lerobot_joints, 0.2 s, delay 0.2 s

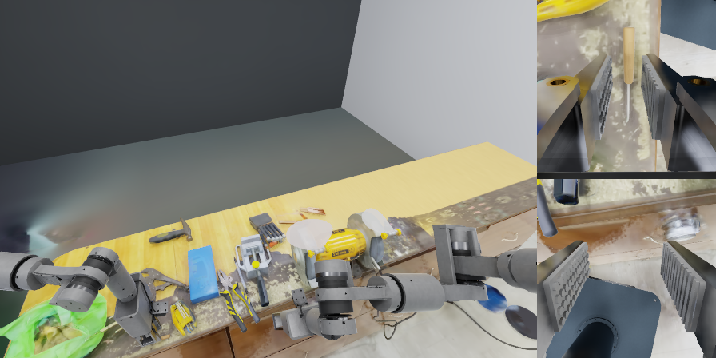R joints -51 98 25 -112 11 108 81, 329 -66 99, 42 9 -90, 21 -98 0, 47. L joints 47 66 -20 -117 -49 86 -21, 310 286 45, -1 0 -100, -96 -29 1, 19. Torso joints 232. Base. Camera 56 -2 761, 77 0 -64, 0 -100 0
{"right_j1.pos": -50.8, "right_j2.pos": 98.0, "right_j3.pos": 24.6, "right_j4.pos": -111.8, "right_j5.pos": 11.1, "right_j6.pos": 107.6, "right_j7.pos": 80.8, "right_grip.pos": 59, "left_j1.pos": 47.2, "left_j2.pos": 66.2, "left_j3.pos": -19.6, "left_j4.pos": -117.2, "left_j5.pos": -49.4, "left_j6.pos": 85.9, "left_j7.pos": -20.8, "left_grip.pos": 24, "t1.pos": 232.0, "forward.pos": 0.0, "left.pos": 0.0, "turn_left.pos": 0.0}

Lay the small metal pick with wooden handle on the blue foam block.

{"right_j1.pos": -50.8, "right_j2.pos": 98.0, "right_j3.pos": 24.6, "right_j4.pos": -111.8, "right_j5.pos": 11.1, "right_j6.pos": 107.6, "right_j7.pos": 80.8, "right_grip.pos": 62, "left_j1.pos": 48.0, "left_j2.pos": 66.7, "left_j3.pos": -18.4, "left_j4.pos": -116.1, "left_j5.pos": -47.1, "left_j6.pos": 84.8, "left_j7.pos": -20.4, "left_grip.pos": 26, "t1.pos": 232.0, "forward.pos": 0.0, "left.pos": 0.0, "turn_left.pos": 0.0}
